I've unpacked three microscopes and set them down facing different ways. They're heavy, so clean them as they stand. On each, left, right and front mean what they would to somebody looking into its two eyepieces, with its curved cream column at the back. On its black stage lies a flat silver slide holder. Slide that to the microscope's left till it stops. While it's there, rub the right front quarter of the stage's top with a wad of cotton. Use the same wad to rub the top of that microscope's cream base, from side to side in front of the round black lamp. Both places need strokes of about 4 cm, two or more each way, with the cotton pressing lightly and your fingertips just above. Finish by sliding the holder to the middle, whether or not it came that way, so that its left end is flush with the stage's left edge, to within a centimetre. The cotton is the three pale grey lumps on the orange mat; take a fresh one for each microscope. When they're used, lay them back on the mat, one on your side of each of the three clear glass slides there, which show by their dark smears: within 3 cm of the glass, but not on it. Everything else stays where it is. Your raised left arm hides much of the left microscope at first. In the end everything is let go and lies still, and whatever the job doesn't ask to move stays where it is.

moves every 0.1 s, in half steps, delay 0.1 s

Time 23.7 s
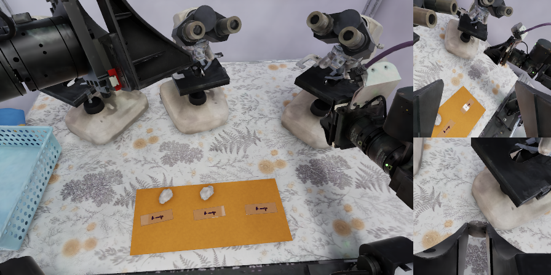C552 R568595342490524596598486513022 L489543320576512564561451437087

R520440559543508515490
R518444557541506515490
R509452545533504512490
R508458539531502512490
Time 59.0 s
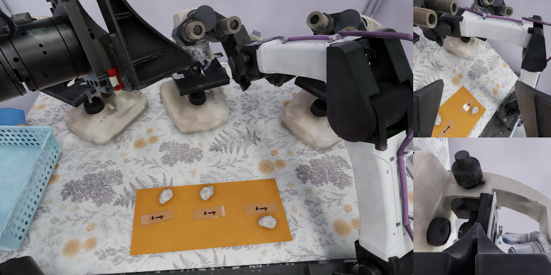C552 R566598389580518557519402503000 L489543320576512564561451437087

R508486495503506492500
R508486495502504494500
R508486495502504494500
R508486495502504494500
R506486496502504494500
R506486496502504494500
R506488496502504494500
R506488496502504494500
R506488496502504494500
R506488496500504494500
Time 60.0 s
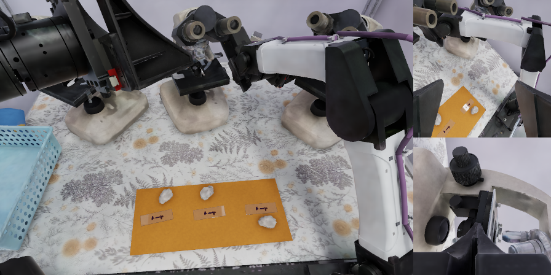C552 R566598388581517556518402503000 L489543320576512564561451437087

R506488496
R506488496
R504488496
R504488496
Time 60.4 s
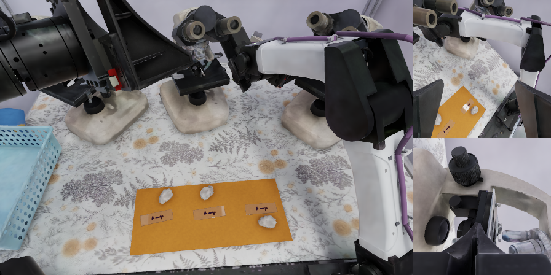C552 R566598388581516556518402502000 L489543320576512564561451437087

R504488496
R504490496
R504490496
R504490496
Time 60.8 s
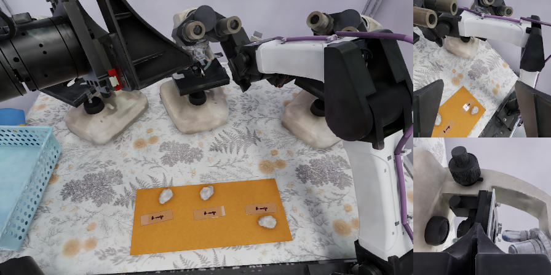C552 R566598388582516556518402502000 L489543320576512564561451437087

R504490496
R504490496
R502494502500498496500
R501498508500494496500
R495498514500494496500
R491498519502494500500
R489488519504494506500
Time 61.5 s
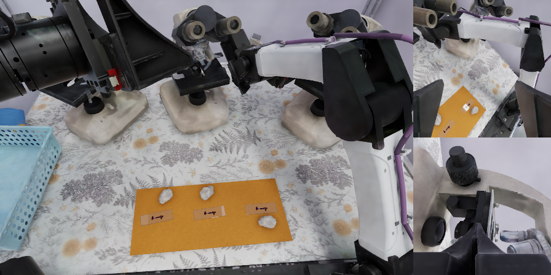C552 R566598388582513556513401504000 L489543320576512564561451437087

R487480519505494508500
R489478517507494508500
R491478515507494508500
R495478512509494509500
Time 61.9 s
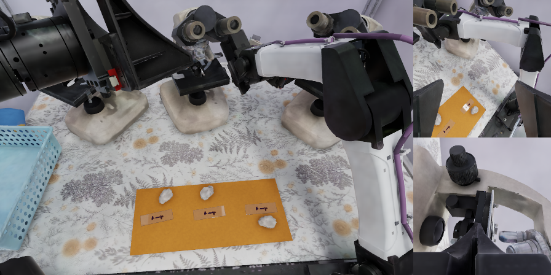C552 R566598388582513555512401506000 L489543320576512564561451437087

R499480508507494508500
R500480506509494509500
R504480500511494511500
R506480496511494513500
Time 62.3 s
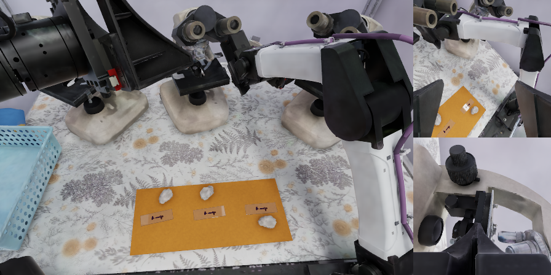C552 R566598388582513556511401507000 L489543320576512564561451437087

R508480495511494513500
R506480494507496510500
R506480496505496510500
R506480496503496510500
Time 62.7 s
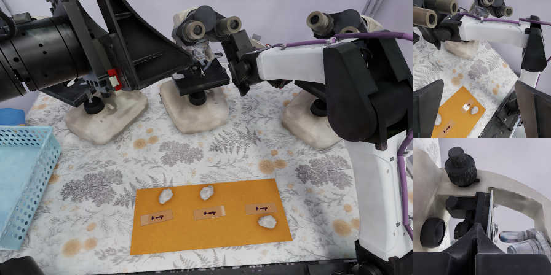C552 R566598388582512556512401503000 L489543320576512564561451437087

R506480496503496510500
R506480496503496508500
R506480496503496508500
R506480496503496508500
R506480496503496510500
R506480496503496510500
R506480496503496510500
R506480496503496508500
R506480496503496508500
R506480496503496508500
R502490500503496510500
R500500506503496510500
R495500512503492510500
R491500517501488508500
R488498523501484508500
R484498529503480510500
R482496531507478514500
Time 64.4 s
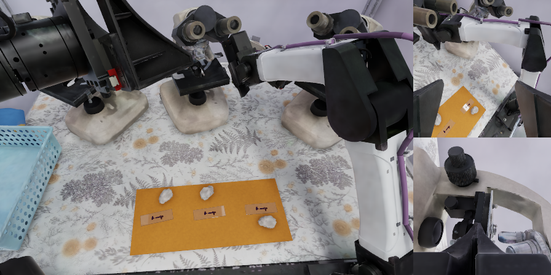C552 R567598389582510556508401507000 L489543320576512564561451437087

R480492533509476519500
R476486535511474521500
R476480535513474523500
R474476534513476523500
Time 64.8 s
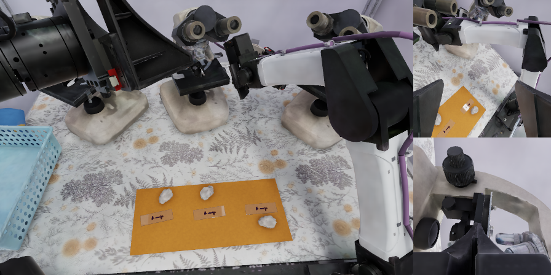C552 R567598389582509557505401510000 L489543320576512564561451437087

R474476534514476525500
R474476534516476527500
R474476534516476527500
R474476534516476527500
R474476534516476527500
R474476534516476527500
R476476535516478525500
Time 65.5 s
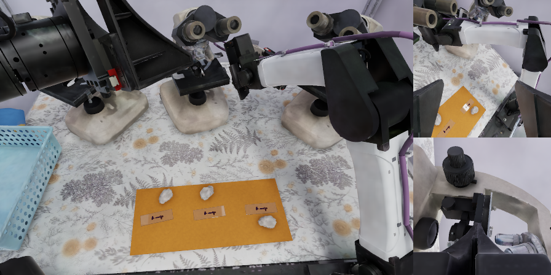C552 R567598389581510558505401511000 L489543320576512564561451437087

R476476533516480525500
R476476533519482521500
R478476531519484521500
R478476531519486519500
